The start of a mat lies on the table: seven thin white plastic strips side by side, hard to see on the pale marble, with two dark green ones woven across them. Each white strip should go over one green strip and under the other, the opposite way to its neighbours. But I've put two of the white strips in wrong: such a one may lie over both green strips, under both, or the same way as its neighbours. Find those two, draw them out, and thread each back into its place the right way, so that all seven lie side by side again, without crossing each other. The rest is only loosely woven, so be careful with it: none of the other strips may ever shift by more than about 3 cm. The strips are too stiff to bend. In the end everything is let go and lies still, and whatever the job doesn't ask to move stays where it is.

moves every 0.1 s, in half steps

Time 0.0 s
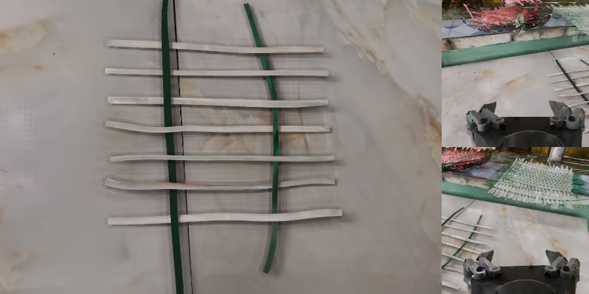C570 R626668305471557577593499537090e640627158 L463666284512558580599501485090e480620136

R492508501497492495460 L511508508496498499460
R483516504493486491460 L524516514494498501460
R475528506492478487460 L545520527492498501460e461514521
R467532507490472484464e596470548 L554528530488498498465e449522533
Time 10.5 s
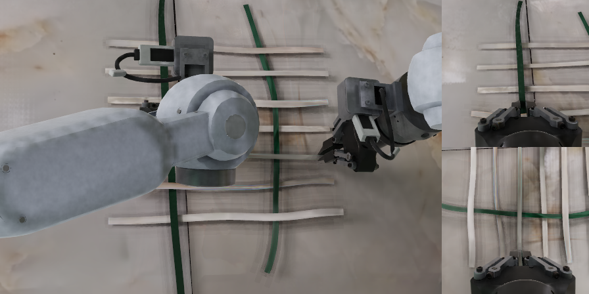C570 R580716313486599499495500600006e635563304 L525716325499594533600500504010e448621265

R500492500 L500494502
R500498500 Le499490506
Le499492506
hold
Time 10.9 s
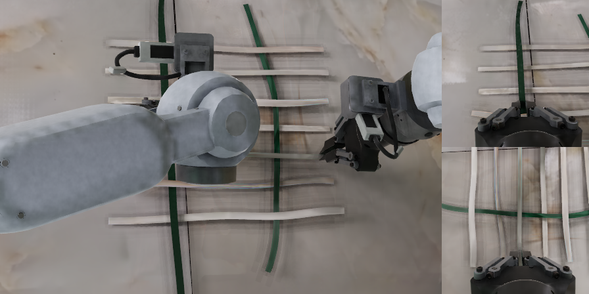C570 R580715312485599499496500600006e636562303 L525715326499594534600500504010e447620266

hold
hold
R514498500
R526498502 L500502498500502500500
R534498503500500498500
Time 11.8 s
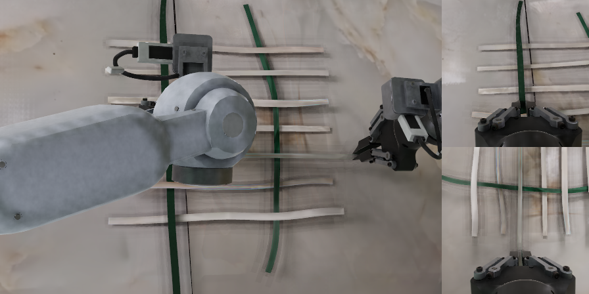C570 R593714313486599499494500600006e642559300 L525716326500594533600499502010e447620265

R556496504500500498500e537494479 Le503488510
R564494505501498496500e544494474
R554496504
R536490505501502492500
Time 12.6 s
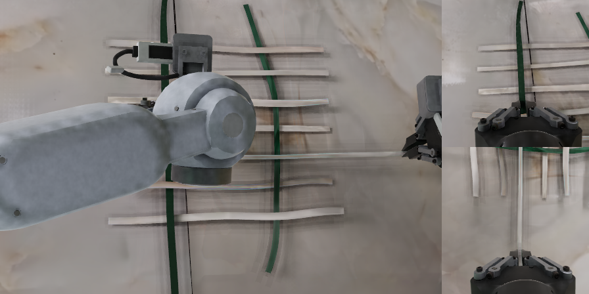C570 R610710314500600500493500600006e645554296 L525716326500594534600499502010e447618266

R470506498
R454512495499500504500 Le503490510
R448512497499500506500 Le503488510
R446512498e463510521
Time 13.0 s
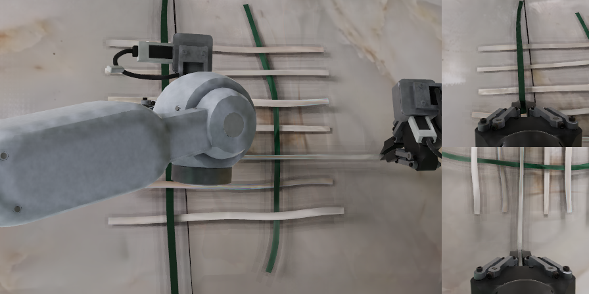C570 R601712313498600499494501600006e642557299 L525716326500594534600499502009e447617267

R443512502499500504500e456508522
R441510502
R447508502501500504500
R460504500
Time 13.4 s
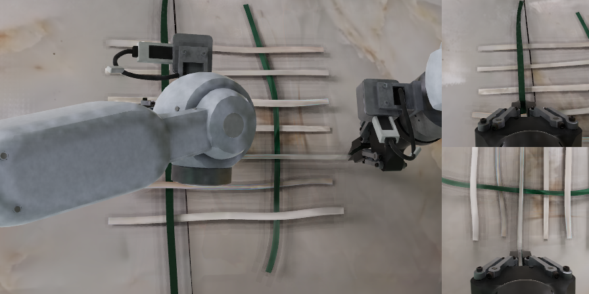C570 R590714313495600499493500600006e635559303 L525716326500594534600499502009e447617267

R470504500 L500502500
R469506502e466500513
R469504502500500502500e462496511 L500504500
R479504503
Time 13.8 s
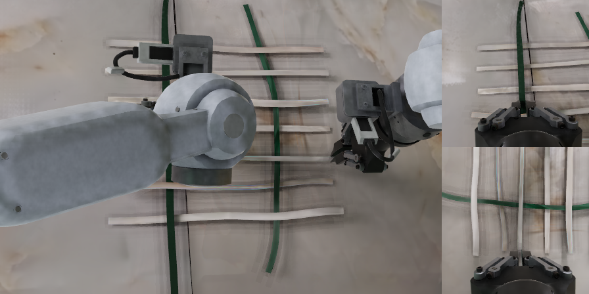C570 R585714312494600499493501600006e630560305 L525716325500594534600499502009e447617268

R487502504
R488502502 L500504502
R490504503502500502500 L500504502e503494508
R490508503e481498505 L498504500e503492508
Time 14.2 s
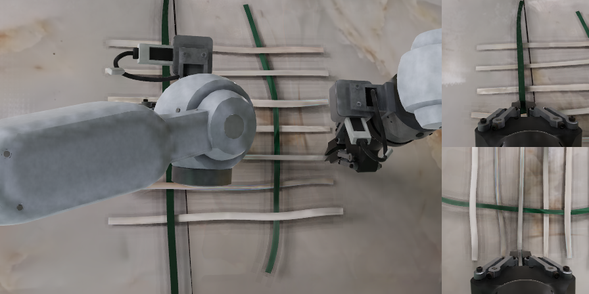C570 R582715312494600499493500600006e628560305 L525717326500594534600499502009e447616268

R490508501499500504500e479500505 L498504500
R492508503 L500504500
R497506506 L500504500
R496504501
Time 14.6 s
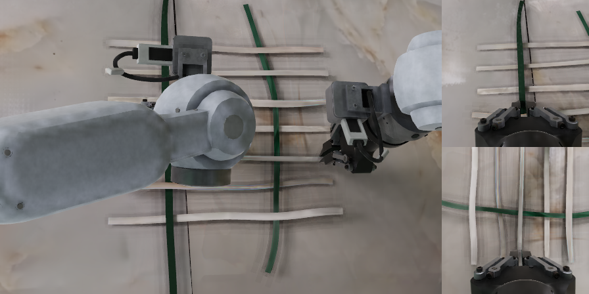C570 R581717312492600499493500600006e626560306 L525717326500594534600499502009e447616268

R496502501
hold
hold
hold
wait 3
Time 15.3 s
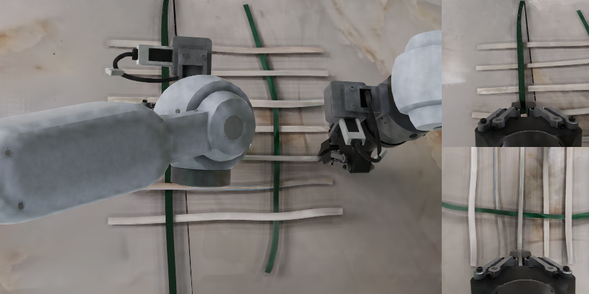C570 R581717312492600499493500600006e625561306 L525717325500594534600499502009e447616268

R500500500500500502518
R502500500500500502518
R502500500500500500513
hold
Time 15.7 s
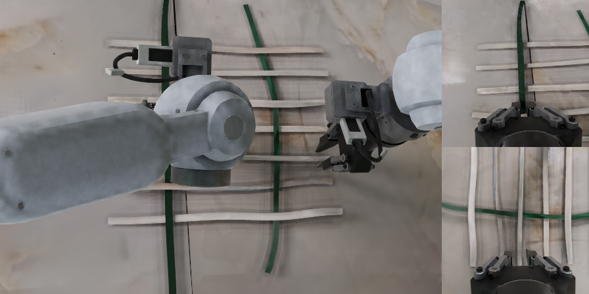C570 R580717312492600499493500600023e626560306 L525717325500594534600499502009e447616268

hold
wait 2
R502476502
R502454502
R505460523
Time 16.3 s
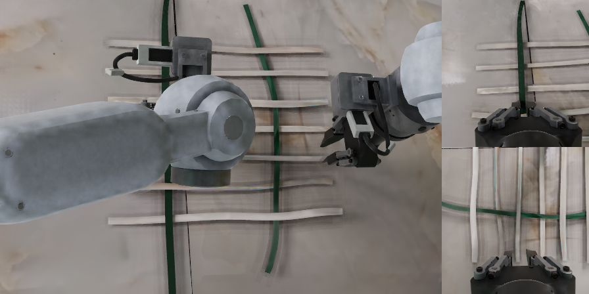C570 R581712313492600499493500600023e627557305 L525717325500594534600499502009e447616268

R509478536500500502500
R515490561501502504500
R518494573
R519496576502502502500
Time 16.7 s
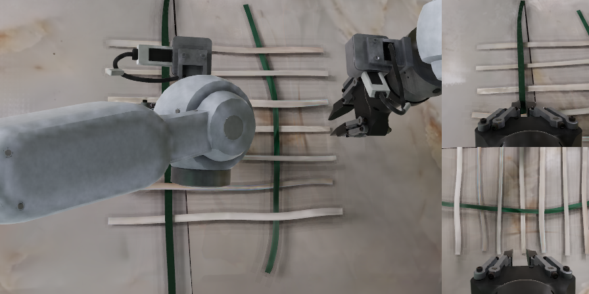C570 R583709324489599498493501600023e628555304 L525717326500594534600499502009e447616268

R518498573e516516500
R517500567502502502500e516520500
R510498560
R507498548501502504500
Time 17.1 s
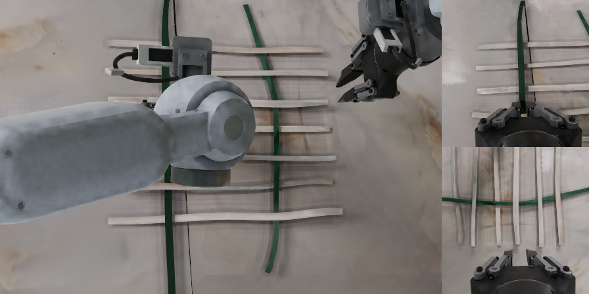C570 R586709335488599499494501600023e630558304 L525717326500594534600499502009e447616268

R504498531
R505500523
R505500521
R503500523
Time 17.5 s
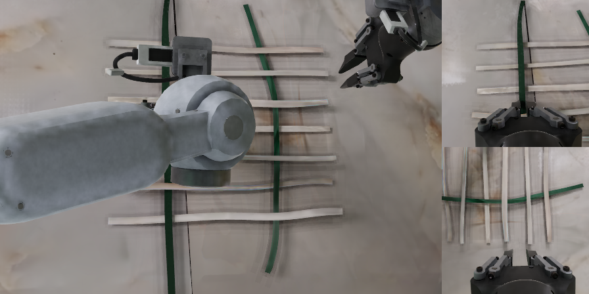C570 R588709341487599499495500600023e630559305 L525717326500594534600499502009e447616268

R501500518
R502500514
R502498514e508508499
R500500512e508510499
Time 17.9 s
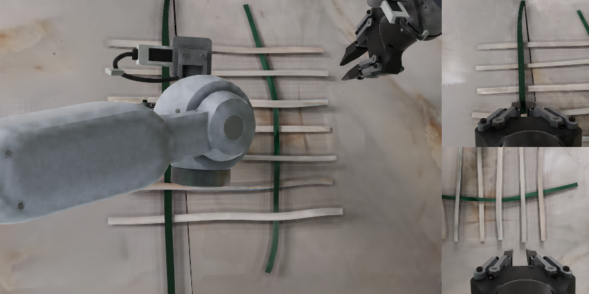C570 R588709344487599499494500600023e630560305 L525717326500594534600499502009e447616268

R500500514
R503500510
R501498506
hold
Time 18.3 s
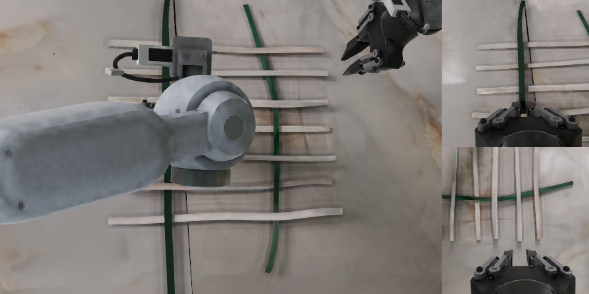C570 R589709346487599499495500600023e630561305 L525717326500594534600499502009e447616268

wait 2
R480510501
R465518501
R472514500
R482514501
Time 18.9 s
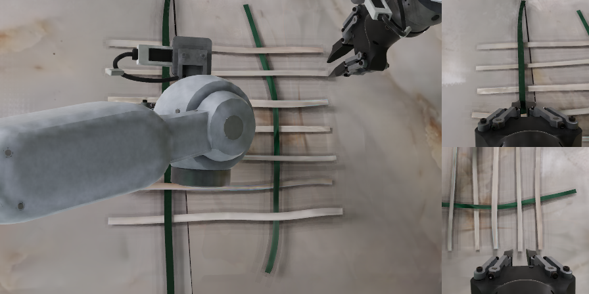C570 R584711346487599499494500600023e627564306 L525717326500594534600499502009e447616268

R483518504
R480520499
R486514502e502518502
R492512503e506518501
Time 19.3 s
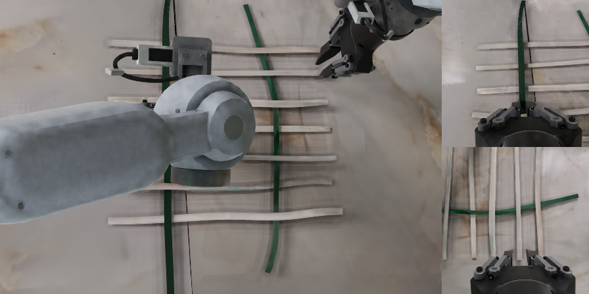C570 R581715346487599499494500600023e625567307 L525717326500594534600499502009e447616268

R494512501
R496512499
R496512501
R496512501
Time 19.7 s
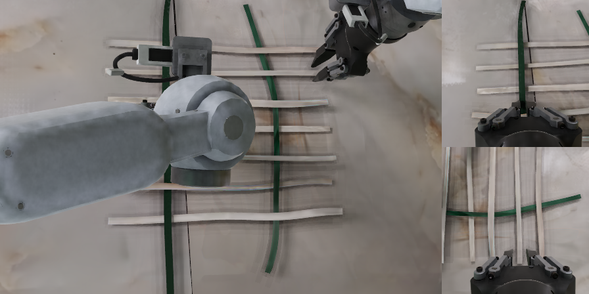C570 R580717346487599499495500600023e625569308 L525717326500594534600499502009e447616268

R496510501
R496506501
hold
hold
hold
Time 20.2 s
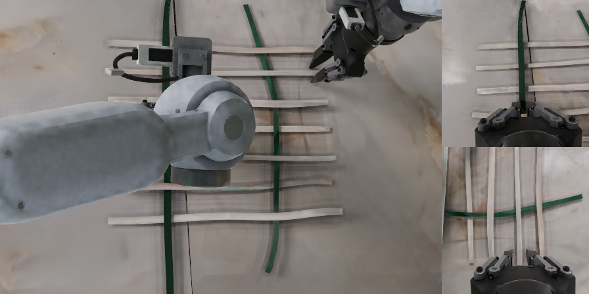C570 R580718346487599499495500600023e625570308 L525717326500594534600499502009e447616268

R498500502500500502483
R500500500500500502483
R500500500500500500490
hold
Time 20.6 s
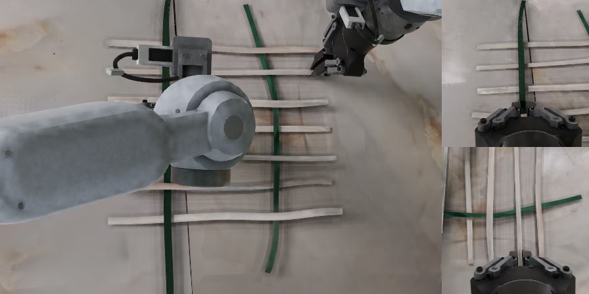C570 R579718346486599499495500600007e625571308 L525717326500594534600499502009e447616268

hold
hold
R500494498 L500496500
R500490498500500498500 L500494500
R502486500501500496500 L500492500
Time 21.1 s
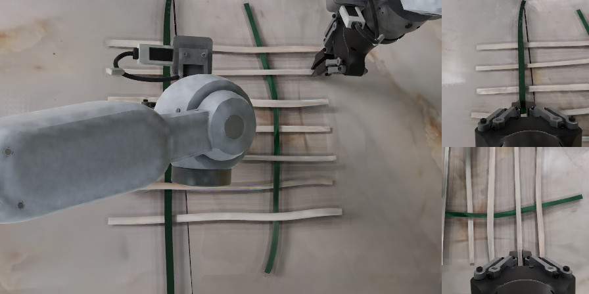C570 R579717346487599499495500600007e625570308 L525717325500594534600499502009e447616269

R500486500501500494500 L498490500
R500492498 L498492502
L498496502
hold
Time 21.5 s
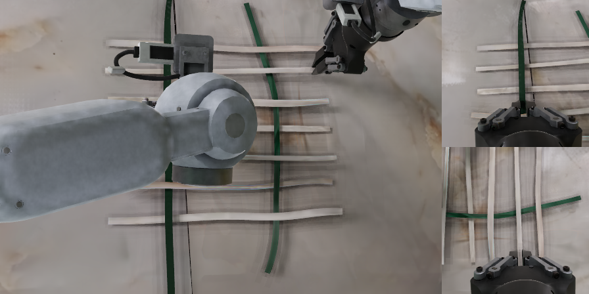C570 R579715346489599500494500600007e624568308 L525716326500594534600499502009e447615269

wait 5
R512498502
R524496501 L500500500500498500500
R532496503
R532498501 L502500500500496500500
